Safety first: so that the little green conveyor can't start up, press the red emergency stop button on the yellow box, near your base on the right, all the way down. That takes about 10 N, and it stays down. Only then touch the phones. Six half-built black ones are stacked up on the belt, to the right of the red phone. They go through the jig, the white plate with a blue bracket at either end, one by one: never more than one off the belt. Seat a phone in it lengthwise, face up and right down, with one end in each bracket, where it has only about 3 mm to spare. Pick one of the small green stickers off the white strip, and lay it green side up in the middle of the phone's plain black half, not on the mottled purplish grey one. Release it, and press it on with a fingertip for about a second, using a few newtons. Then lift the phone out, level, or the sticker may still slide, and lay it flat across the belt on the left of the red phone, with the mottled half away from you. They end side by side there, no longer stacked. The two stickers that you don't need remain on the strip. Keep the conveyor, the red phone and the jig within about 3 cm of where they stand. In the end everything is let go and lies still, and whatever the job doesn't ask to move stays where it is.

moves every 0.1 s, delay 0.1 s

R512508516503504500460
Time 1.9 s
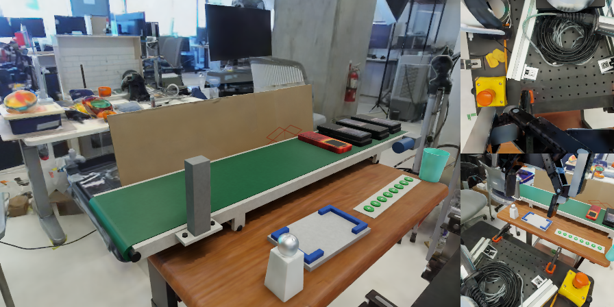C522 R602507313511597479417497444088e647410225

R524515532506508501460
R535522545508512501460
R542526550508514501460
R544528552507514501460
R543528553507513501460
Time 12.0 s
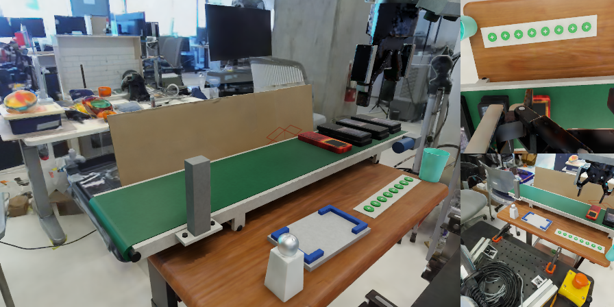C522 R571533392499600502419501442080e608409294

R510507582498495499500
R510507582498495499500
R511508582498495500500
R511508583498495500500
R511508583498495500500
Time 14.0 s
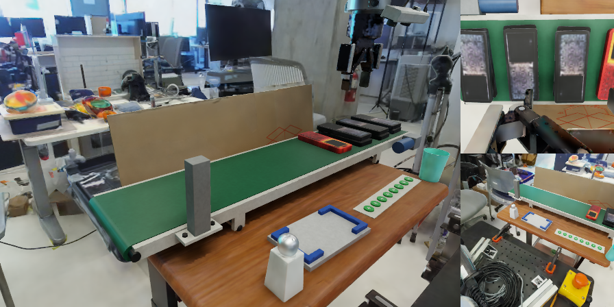C522 R579534434500600501422501437080e603432322

R500499498
R501499498
R501499498
R501499498
R500499498
R500499498
R494517495499499501489
R487535492499499501489
R485553492500498500492
R484565495
R489560499
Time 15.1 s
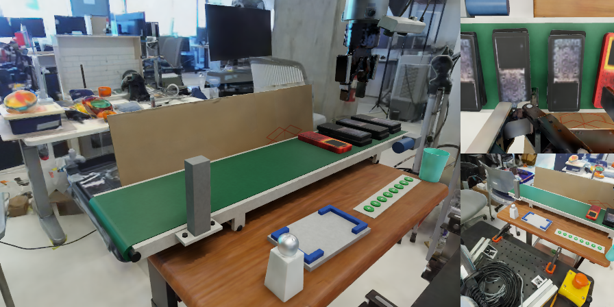C522 R576544430501600499423500436069e601434323

R493550502
R496534505
R496523506
R496515506502500502500
R495512506502500502500
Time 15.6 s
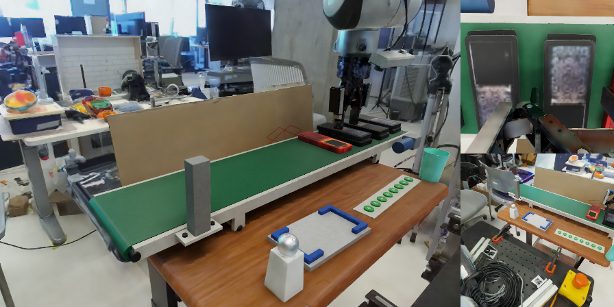C522 R576557429502600498423500436069e599439325

R495509506502500502500
R495508507502500502500
R495507507502500502500
R495507507502500502500
R495507507502500502500
R495507507502500502500
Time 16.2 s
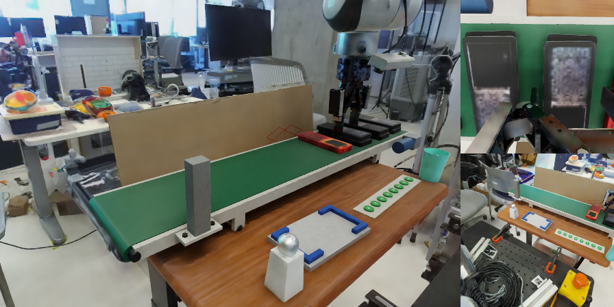C522 R575557429501600499423500436069e599440326

R496507506
R498505505
R500502504
R500500503
R500498502
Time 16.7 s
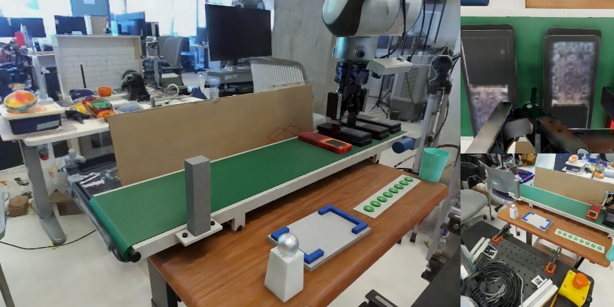C522 R575559431500600500423500436069e599441327

hold
hold
hold
hold
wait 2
R501501499500500500467
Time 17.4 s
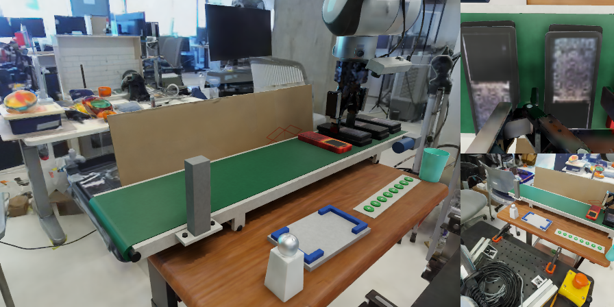C522 R574559431499600500423500436069e600441327

R501501499500500500467
R501501499500500500470
R501501499500500500480
R500500499500500500483
R500500499500500500483
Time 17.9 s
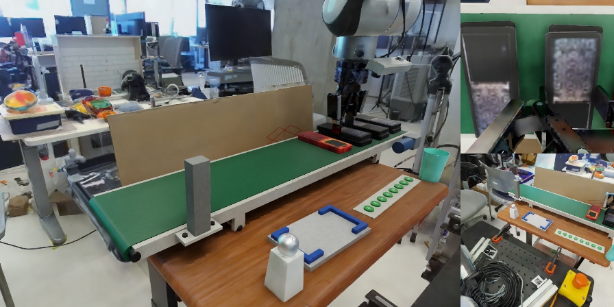C522 R574559431499600500423500436053e599440326

R500500499500500500483
hold
R501491499
R500482499
R489474487500489500490
R479468475500479500490
R465472457499473499490
R457480442499472498490
R453487434499472498490
R453491432500472499490
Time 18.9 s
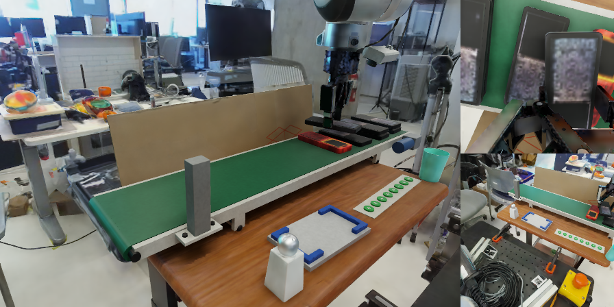C522 R560553421499600500445499417053e598434321

R455493433501473499490
R458492435501473499490
R459492436501473499490
R459491437502473499490
R461492436502472500490
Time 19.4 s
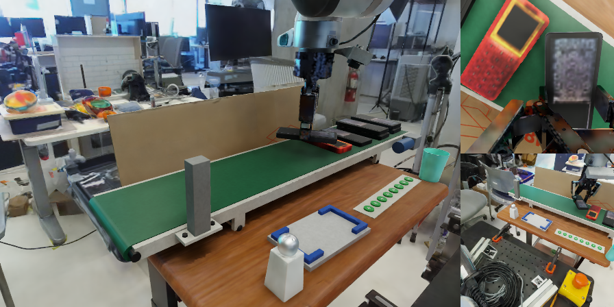C522 R540553399499600498476498403053e594426312

R463492435502472500490
R475492430502471500490
R486492426502470500490
R505492423502469499490
R520491422502470499490
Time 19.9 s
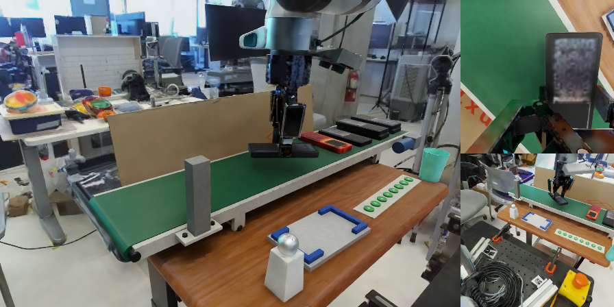C522 R526553374499600498513498401053e593420304

R534493423502470500490
R541495424502470500490
R539515437503469500490
R534534451503468500490
R524538470502477501490
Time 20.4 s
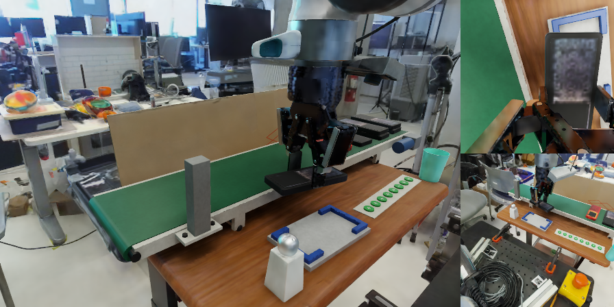C522 R535557350500600499550499414053e597413296

R516535484501487501490
R508526495501494501490
R503518501501497501490
R502512502
R502508503
